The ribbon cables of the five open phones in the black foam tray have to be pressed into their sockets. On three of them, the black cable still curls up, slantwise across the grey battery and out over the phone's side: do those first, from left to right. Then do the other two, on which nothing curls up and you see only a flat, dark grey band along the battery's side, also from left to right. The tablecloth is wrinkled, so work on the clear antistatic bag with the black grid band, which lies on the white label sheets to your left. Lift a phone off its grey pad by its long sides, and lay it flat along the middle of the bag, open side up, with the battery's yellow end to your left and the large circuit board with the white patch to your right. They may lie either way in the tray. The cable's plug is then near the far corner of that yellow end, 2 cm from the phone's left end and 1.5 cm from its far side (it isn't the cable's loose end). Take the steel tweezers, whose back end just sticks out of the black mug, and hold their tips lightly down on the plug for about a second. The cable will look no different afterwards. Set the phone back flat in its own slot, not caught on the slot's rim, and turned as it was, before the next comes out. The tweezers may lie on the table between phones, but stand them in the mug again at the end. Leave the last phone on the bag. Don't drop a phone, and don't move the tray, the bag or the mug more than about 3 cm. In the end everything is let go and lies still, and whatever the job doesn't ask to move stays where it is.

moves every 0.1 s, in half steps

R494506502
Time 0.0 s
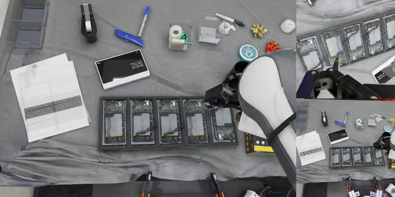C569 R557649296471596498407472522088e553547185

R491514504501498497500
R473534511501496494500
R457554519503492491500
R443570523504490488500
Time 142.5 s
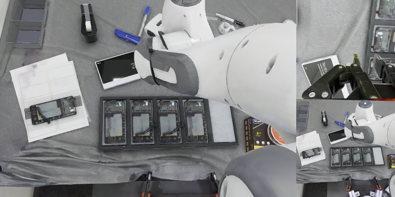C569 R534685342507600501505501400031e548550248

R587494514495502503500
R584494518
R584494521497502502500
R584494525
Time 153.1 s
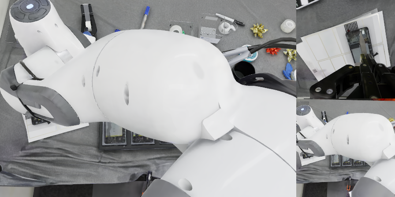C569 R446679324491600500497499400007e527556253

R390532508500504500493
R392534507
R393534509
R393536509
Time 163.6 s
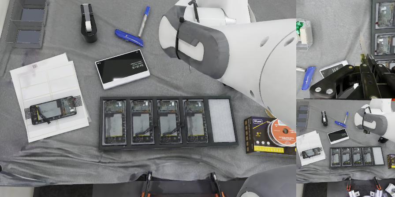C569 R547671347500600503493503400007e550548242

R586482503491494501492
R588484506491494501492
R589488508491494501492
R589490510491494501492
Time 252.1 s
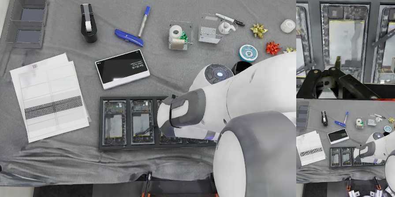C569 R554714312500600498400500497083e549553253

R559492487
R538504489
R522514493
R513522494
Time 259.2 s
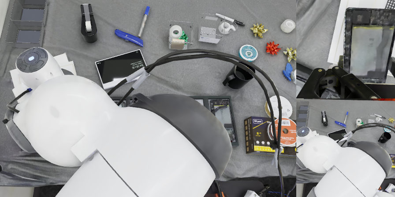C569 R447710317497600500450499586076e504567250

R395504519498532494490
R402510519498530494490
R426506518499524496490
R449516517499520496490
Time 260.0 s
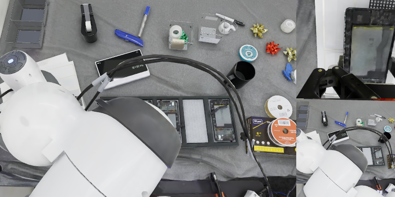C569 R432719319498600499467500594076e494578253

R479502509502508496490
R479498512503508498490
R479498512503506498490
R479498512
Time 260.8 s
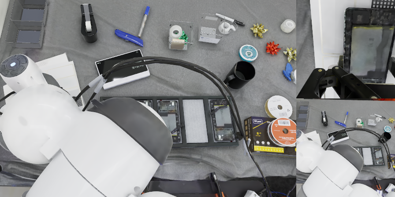C569 R433724318499600498469502595076e492582254

R479488512
R479488512
R479488512
R481488511
R487490506
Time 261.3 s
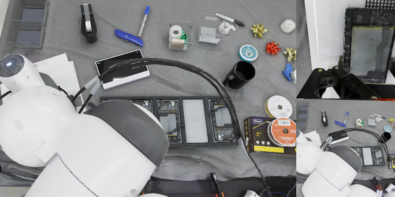C569 R430723320499600500470499595076e491582253

R496494501
R502496499
R506498498
R508498497
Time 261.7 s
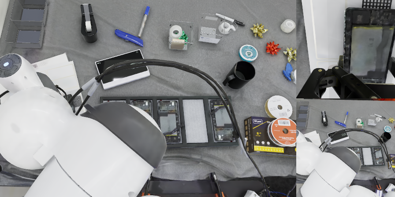C569 R429723320499600501471499596076e490583252

R505498497
R502498496
hold
hold
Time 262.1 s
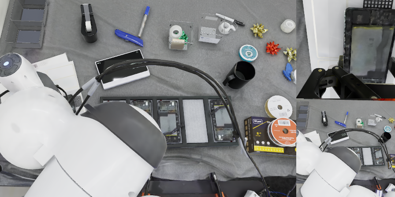C569 R430723320500600500471500596076e490583253

hold
R499500498
R499502498
R499506498
R499510498
R499510498498500501514
R499508498498500501511
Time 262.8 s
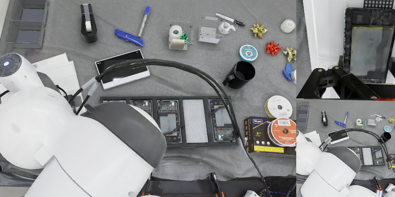C569 R430723320500600500471500596079e490583253

R499506498498500501511
R500506500498498501505
R500472500498490501500
R500436500500482500500
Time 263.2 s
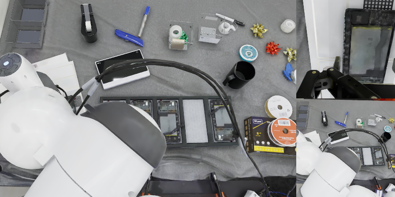C569 R430723320500600500471500596087e490583253

R525414505500466500500
R553402508499452498500
R586416510499448498460
R609436509498450497460
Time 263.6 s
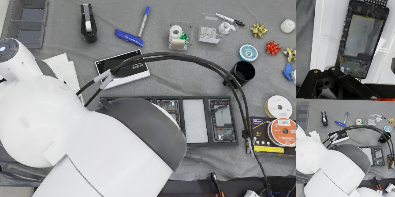C569 R433710324499600500452500588078e496575252

R604458501498458497460
R603466496498458497460
R599466494501456497469
R589468493502458499480
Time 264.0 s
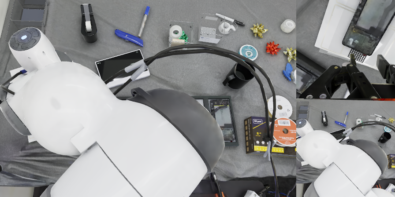C569 R447706326501600498436502577037e503569253

R593464496502458499490
R595462499503456501500
R588466499503460501500
R590466502503458501500
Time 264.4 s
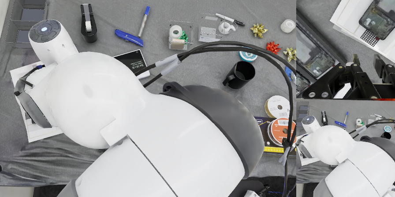C569 R459702329502600497423503564031e510564253

R593466503503456501500
R585468501503458501500
R588468502503458501500
R590466502503456501500
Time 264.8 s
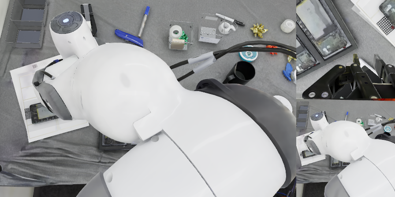C569 R471698331502600497413503548031e517560252

R584468499503460501500
R588468499503458501500
R591466499503456501500
R584470497502458499500
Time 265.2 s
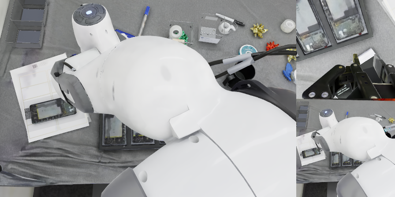C569 R483694334502600497405503531031e523556251

R588468499502458499500
R591468499502456499500
R584470497501460497500
R589470496501458497500
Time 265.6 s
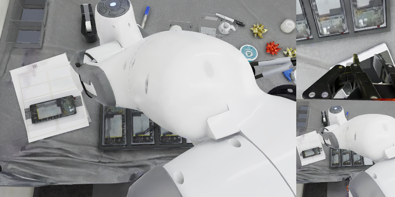C569 R495690337502600498401502514031e529554250

R592472497501456497500
R586476496501458497500
R592478497499458498500
R594480497498456497500
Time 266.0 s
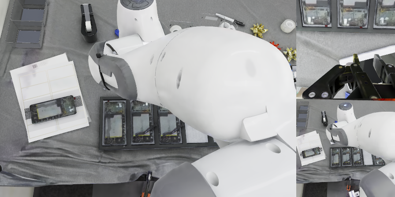C569 R507687339502600498400502495031e534552248

R587482497499460496500
R591484499501458497500
R595486502501456497500
R588490499501458497500
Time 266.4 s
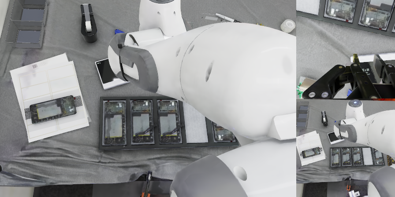C569 R519685342503600498403502476031e538551248

R592492501499458496500
R594494500499456496500
R587496500499460496500
R590496502499458496500
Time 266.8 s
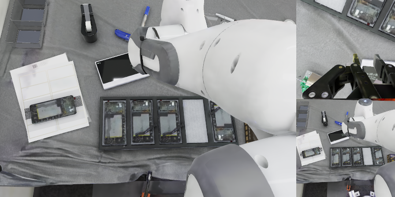C569 R532685344504600498409502459031e541551248

R593496506498456497500
R585496506498460497500
R589496510498458497500
R591496514499456496500
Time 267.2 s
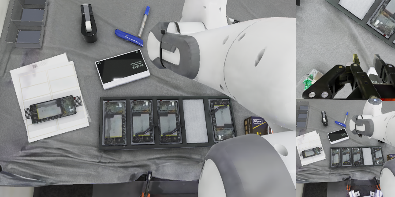C569 R545684345504600497418502442031e544551249

R582498515499460496500
R588502516499460496500
R593504520498458497500
R585506520498460497500
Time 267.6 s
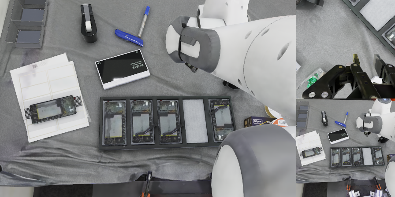C569 R557683347504600498430502428031e547551250

R589508522497458495500
R590508524497456495500
R582508522498460497500
R588508523498460497500
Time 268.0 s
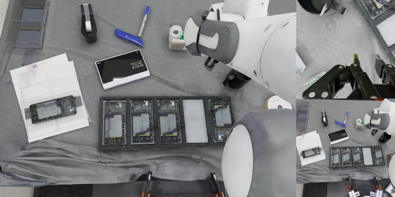C569 R569683350505600498445501417031e551553253

R593508524498458497500
R585506523498460497500
R588508523496460498500
R583510524496460498500
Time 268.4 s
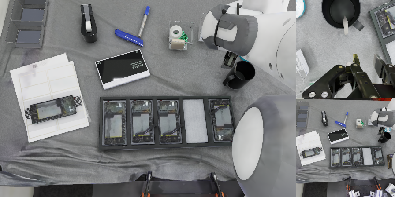C569 R581683352506600498459501409031e554555255

R576512524496462498500
R559512520498470497500
R540524517499478498500
R522532512499484498500
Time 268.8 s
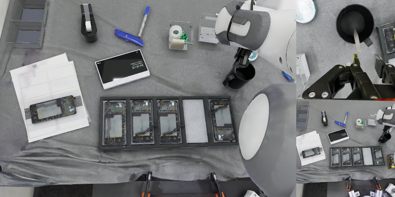C569 R591685354507600497473499404031e557557259

R511538509499488498500
R509536511501490497500
R511532512503492498500
R512528514503492498500
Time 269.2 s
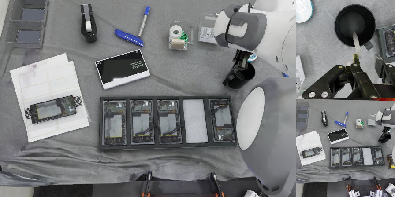C569 R592689353507600495475497403031e557559261

R513526516505494497500
R513526516506494498500
R513524516506494498500
R510518515506494498500
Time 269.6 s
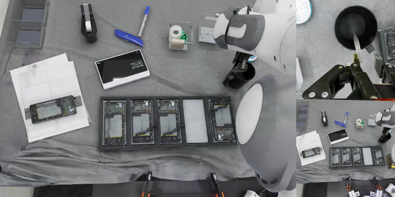C569 R592692353507600494476496403031e558561263

R508512516506494498500
R507508517506494498500
R506506516506494498500
R507508514506494498500
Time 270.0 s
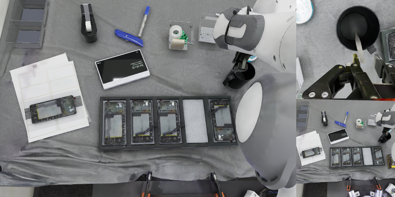C569 R593692354507600495477497403031e558561263

R505508511506496498500
R504506507
R501504502
hold
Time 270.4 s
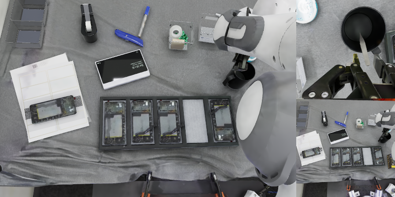C569 R593693356507600498478499402031e559562264

hold
R499498496
R499498496
R499498496
R499498496
R499498496
R499498496
R499498496
R501496497
R501496497
R501496497
R501496497500500500468
R501496497500500500468
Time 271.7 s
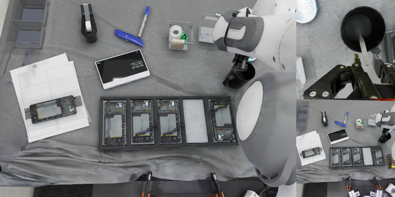C569 R593693355508600498479499402023e559561264

R501498497500500500472
R502500499500500500482
R500500500500500500492
R500500500500500500492
R500500500500500500492
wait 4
R500496500
R500492500501500504492
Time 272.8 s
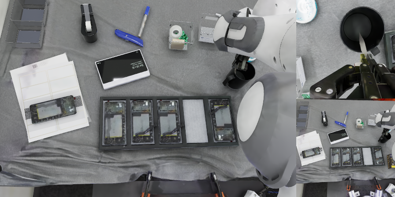C569 R593693355508600498479500402007e559561263

R510452501502500511492
R522414500504500517492
R527380497501502516493
R526358495499502513492
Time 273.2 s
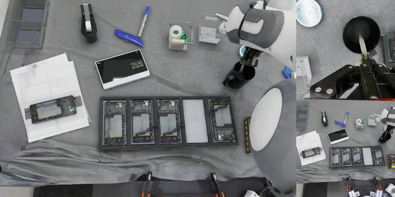C569 R597685355505600500478501402007e560558259

R481386493498500511493
R438422491497500509493
R405458487496498508492
R388480483496500508493
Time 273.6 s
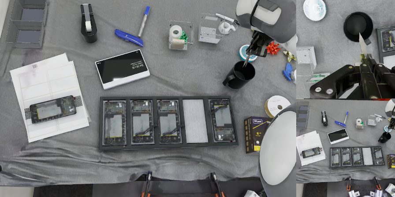C569 R593669355502600502480502402007e559553251

R386488477494504506492
R388488473496504505493
R392488471495506503493
R396488471497506502493
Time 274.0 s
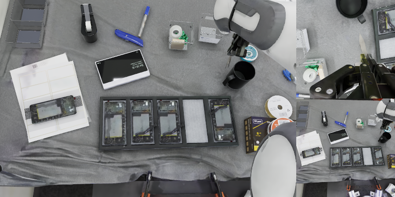C569 R577668353500600501480501402007e555550247

R397492472497506502493
R400498473
R402500476
R403502478
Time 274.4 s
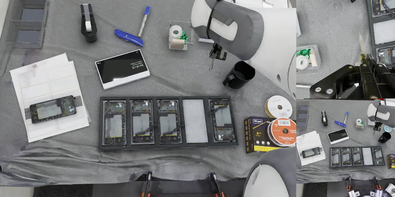C569 R562667349499600499480499402007e552548243

R403504481
R403504481
R401504482
R402504483
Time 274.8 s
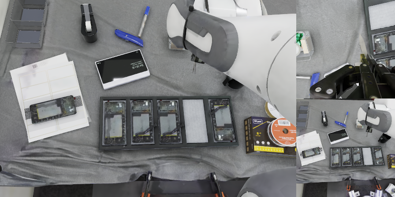C569 R548668346499600499480499402007e549547241

R404502482
R405502484501504502493
R403502485
R403504485
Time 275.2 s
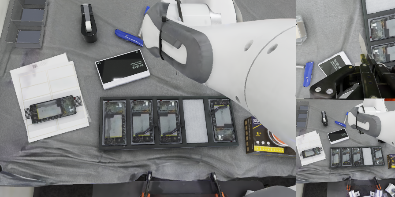C569 R534668344499600499481499402007e546547239

R401504485
R400504483
R401504485
R401504485
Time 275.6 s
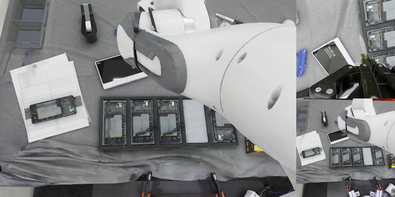C569 R519669341499600500481499402007e543547238

R402506486
R403506488
R403510488
R401514489
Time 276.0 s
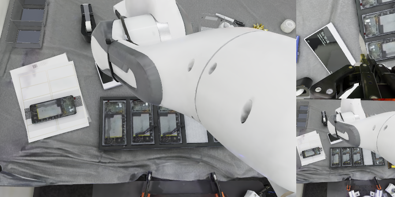C569 R506669338498600500481500402007e541547238

R401518492
R398522496
R396524499499506503493
R396524502
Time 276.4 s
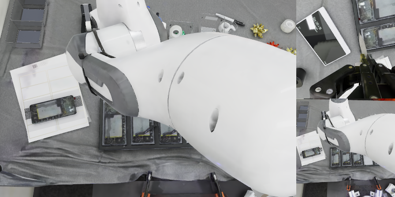C569 R491670334498600501480500402007e538547239

R394526503
R394526503
R392528504
R391528503
